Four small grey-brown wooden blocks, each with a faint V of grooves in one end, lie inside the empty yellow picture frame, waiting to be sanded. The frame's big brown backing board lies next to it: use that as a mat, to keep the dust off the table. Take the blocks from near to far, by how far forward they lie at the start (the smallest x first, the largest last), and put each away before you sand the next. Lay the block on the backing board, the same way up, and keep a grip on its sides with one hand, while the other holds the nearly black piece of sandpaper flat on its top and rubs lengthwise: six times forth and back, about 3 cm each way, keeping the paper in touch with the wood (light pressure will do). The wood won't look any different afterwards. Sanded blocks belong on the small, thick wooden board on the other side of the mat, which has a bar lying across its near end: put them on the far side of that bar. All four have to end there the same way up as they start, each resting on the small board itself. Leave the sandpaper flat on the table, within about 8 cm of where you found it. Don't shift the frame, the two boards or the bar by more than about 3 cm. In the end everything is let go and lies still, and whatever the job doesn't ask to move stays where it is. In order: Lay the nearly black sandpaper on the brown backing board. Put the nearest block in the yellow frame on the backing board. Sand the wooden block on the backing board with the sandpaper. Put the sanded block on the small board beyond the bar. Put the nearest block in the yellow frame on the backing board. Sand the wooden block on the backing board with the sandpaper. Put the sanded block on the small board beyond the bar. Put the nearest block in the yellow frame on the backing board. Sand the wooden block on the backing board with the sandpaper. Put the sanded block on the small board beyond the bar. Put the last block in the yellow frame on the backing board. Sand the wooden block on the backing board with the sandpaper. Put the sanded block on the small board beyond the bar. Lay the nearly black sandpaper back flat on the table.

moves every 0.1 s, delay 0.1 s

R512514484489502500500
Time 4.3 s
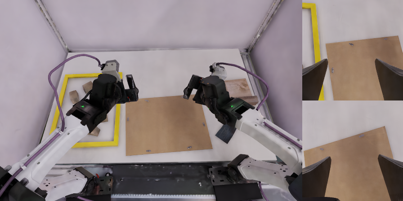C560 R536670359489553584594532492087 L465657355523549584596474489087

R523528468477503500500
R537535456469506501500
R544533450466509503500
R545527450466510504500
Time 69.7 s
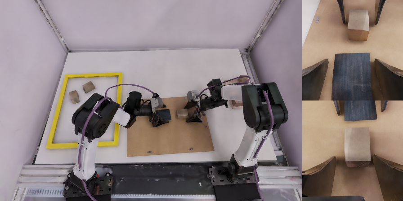C560 R531712350413548492491501600068 L509711353596524512512501401085

L498507497
L498507497
R500500500500500500460 L499508499498500502489
R500500500500500500460 L499509500497500502489
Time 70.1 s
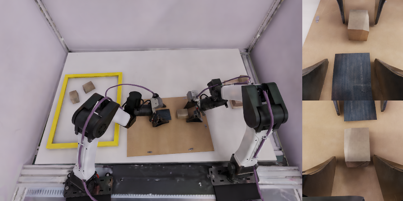C560 R531712351413548492491501600063 L509711353596524512512501401084

R500500500500500500460 L499509501498500502483
R500500500500500500462 L499508502498499502490
R500500500500500500462 L499508502498499502484
R500500500500500500462 L499507503498499503490
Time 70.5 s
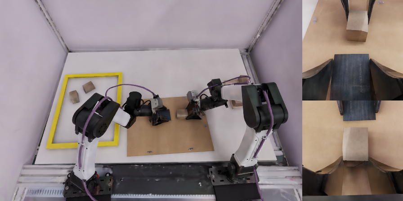C560 R531712351413548492491501600039 L509711353597523511511501401066

L498508503498498503460
L498509502497498503460
L499502503497498504460
L501497504496498504490
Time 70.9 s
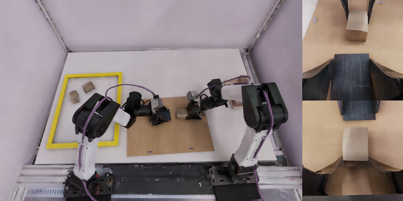C560 R531712351413548492491500600039 L509711353597523511511501401065

R501502500 L503489506496498504490
R503504500 L505481507496498504490
R503504500 L505474502497499503490
R502504500 L506470499
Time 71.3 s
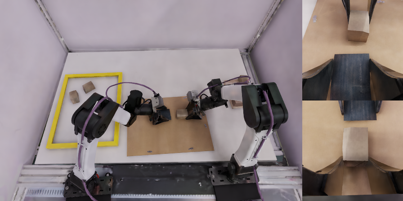C560 R531712351413548492491500600039 L509711353596526511512498401065

R502504500 L506466497
R502504500 L508467497503501498490
R502504500 L509464496505502496490
R502504500 L510462496506503495490
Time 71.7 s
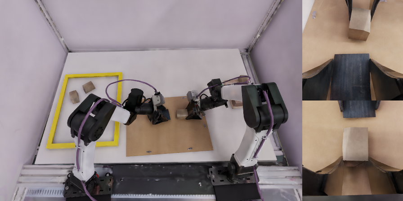C560 R531712351413548492491500600039 L508710353594532512515493401065

R502504500 L511459495507503494490
R502504500 L512457495507504494490
R502504500 L512456495508504493490
R501504499 L512455496509504493490
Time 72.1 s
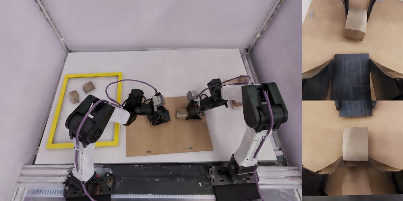C560 R531712351413548492491500600039 L509709351594533512515493401065

R501503499 L511457497509504493490
R501503499 L511459498508503493490
R501503499 L511462500508503493490
R501503499 L511464501508503493490
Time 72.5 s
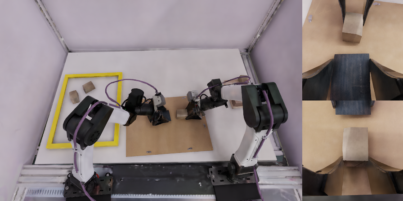C560 R530712351412547492490500600039 L509707350594533511514493401065

R501503499 L511464501508503493490
R502503500 L511464501508503493490
R502503499 L510466501508503493490
R502503499 L508472502506502494490
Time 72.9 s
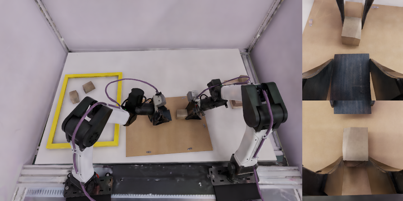C560 R530712351412547492490500600039 L510704349594531511513495401065

R502503500 L505482503504502496490
R502503500 L503492501502502497490
R502503500 L502497501
R502503500 L502497501
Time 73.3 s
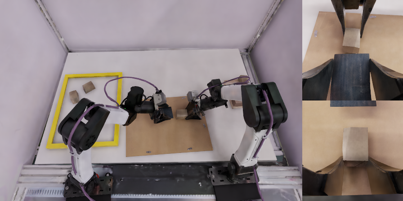C560 R530712351412547492490500600039 L511698350596527511512499401065

R502503500 L502499502
R502503500 L501501502
R502503500 L500502502
R502503500 L499504501
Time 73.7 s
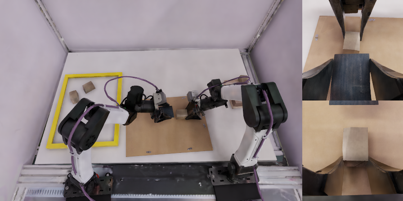C560 R530712351412547491490500600039 L512697350596525511511500401065

R502503500 L499505500
R502503500 L499505500
R502503500 L499505500
R502503500 L499505500
R502503500 L499505500
R502503500 L499504500
R502503500 L499503500
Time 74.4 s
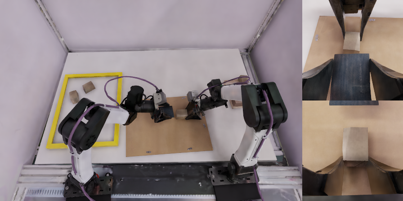C560 R530712351412547491490500600039 L512697350596525511511500401065

R502503500
R502503500
R502503500
R502503500 L514500503499498501490
R502503500 L529501505499497501490
R502503500 L535501507499496501490
R502503500 L538507504500497501490
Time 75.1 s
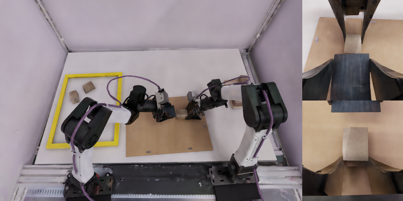C560 R530712351412547491490500600039 L516697351596525511511500401065

R502503500 L536512504500498500490
R502503500 L526517506
R502503500 L518516505502498499490
R502503500 L510513503
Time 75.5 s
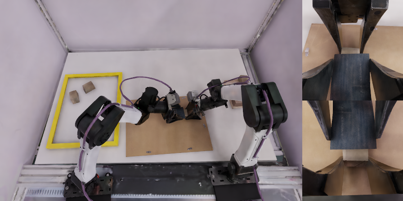C560 R530712351412547492491500600039 L526702351596526509510499401065

R501503500 L507515502501498500490
R501503499 L494514499501500501490
R500503499 L480513496500501502490
R499503498 L466513495498500503490
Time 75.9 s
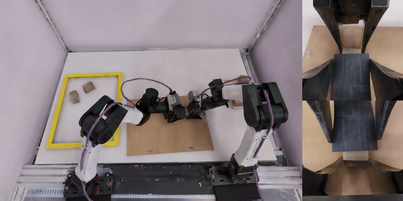C560 R531712351412547493492499600039 L528702352597522510510502401065

R499503498 L454514493497499504490
R500503499 L474515495495496505490
R502503498499500497490 L499515498494493506490
R502503498499500497490 L513514498494494506490
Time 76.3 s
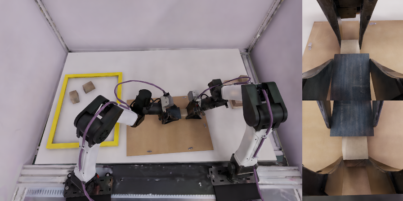C560 R530712351411545493491499600038 L521703351597521509508503400065

R502502498499500497490 L525513498495496506490
R501502498 L535511496496499505490
R500502498 L513512495497501504490
R500502498 L486509494497502503490
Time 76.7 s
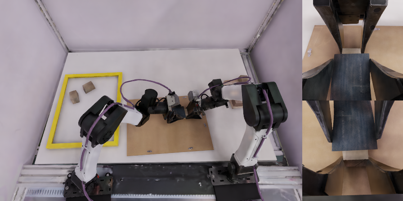C560 R531712352411546493491499600038 L528703352597522511510503401065

R500501498 L471510496497501503490
R500501498 L460513495496500504490
R502502499 L451513498495497505490
R502502499 L473512498494494506490
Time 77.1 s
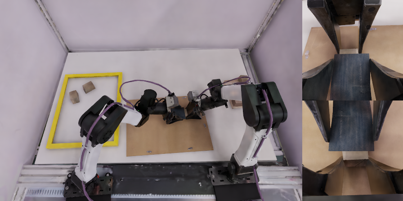C560 R530712351411545492490499600038 L525703350598521508507504400065

R503502499 L499514498494493506490
R504502500 L514516497494494506490
R503502500 L526514497495496505490
R502501500 L535516495496499505490
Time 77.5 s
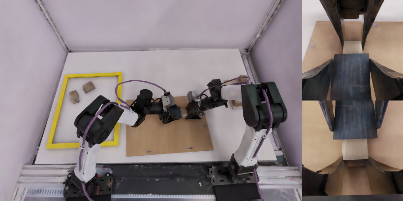C560 R530713351411546492490499600038 L523703352597522512511503401065

R502501499 L513514495497502504490
L487515493497503504490
L473516493496502504490
L461519492495501504490
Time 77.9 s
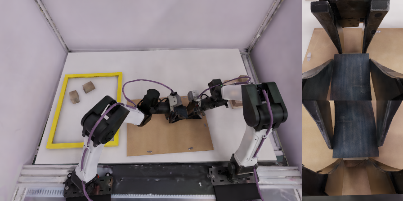C560 R531713351412546492491499600038 L529703352597521510509505401065

L451519495493497506490
L471519496492494507490
R502502500 L496522497492493508490
R502502500 L511523496492494507490
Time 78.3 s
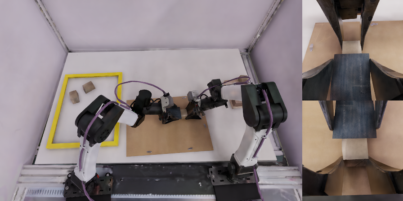C560 R530712351412546492490499600038 L521703351598520509508505400065

R502501500 L523521497493495507490
L534520495494498506490
L513521492495501506490
R499501498 L488523489495503505490
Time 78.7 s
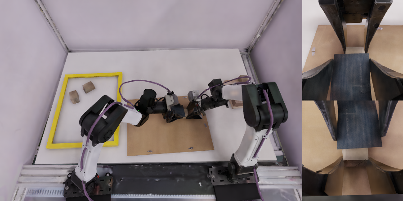C560 R531713352412547493491499600038 L528703353597520512511505401065

R498501498 L472522489495503505490
R498501498 L461523488493501506490
R498501499 L450523491492498507490
L470523493491495508490
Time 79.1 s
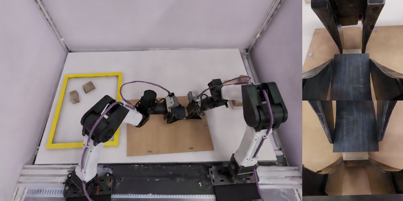C560 R531713351412547492491499600038 L527703352598518509508507401065

L488525492490494509490
L503524495490494509490
L519523495491496508490
L530522495493498508490
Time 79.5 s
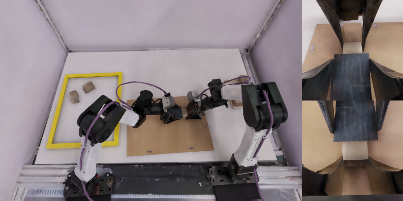C560 R531713351412547493491499600038 L524703352597519512511505401065

L512521493494501507490
R498501498 L486519490494503506490
R497501498 L472518489494502506490
R497501498 L460519487493501506490
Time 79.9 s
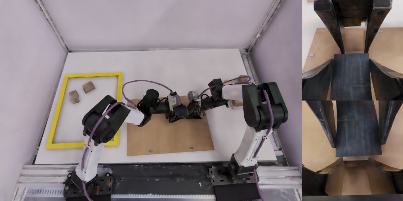C560 R531713351412548493491499600038 L528703352598519510509506401065

R498501499 L450519491492498507490
L471521493491495508490
L497523496491493508490
L511524495492494508490
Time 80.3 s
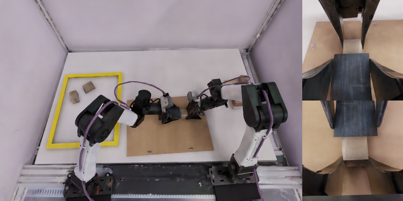C560 R531713351412547492490499600038 L521703351598519510509505401065

L524523496493496507490
L535522494494499506490
R498501499 L514521492494502506490
R497501498 L493518485494504506490
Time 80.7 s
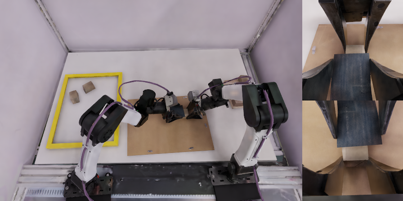C560 R531713351412548493491499600038 L525703353597520513512506401065

R496501497 L488518487494504506490
R497501498 L472518489494501506490
R497501498 L459518488493500506490
R497501498 L476518488492498507490
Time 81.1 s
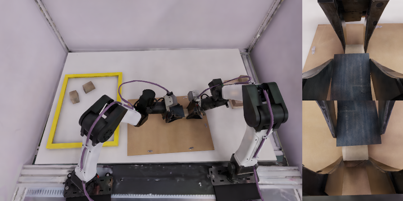C560 R531713351412548493491499600038 L524703353597520511510506401065

R499501499 L499520491491496507490
L512520493492495507490
L525518494493497507490
L536518492494500506490
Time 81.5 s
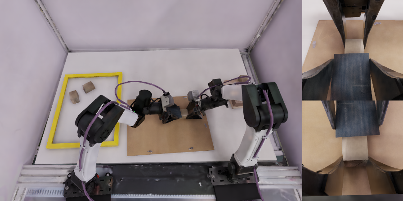C560 R531713351412548493491499600038 L522703352597521513512504401065

R498501499 L514519491495503505490
R498501499 L489517490495503505490
R497501498 L471516491495502505490
R497501498 L464516489494502505490
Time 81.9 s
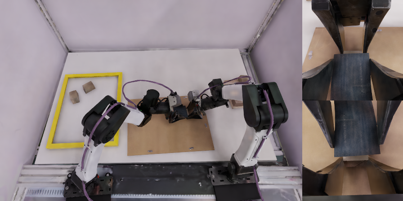C560 R531713351412548493491499600038 L529703352597520511510506401065

R498501499 L461519491493500506490
L462519494493497506490
L465517496493496507490
L470517497493496507490
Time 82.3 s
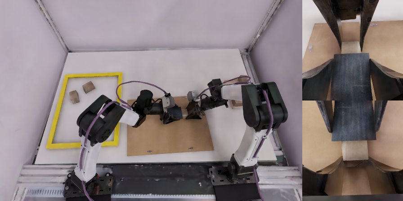C560 R531713351412547492490499600038 L522703351598519508507505400065

L479517497493496507490
L487516496493497507490
L492516495493497507490
L495516495493496507490
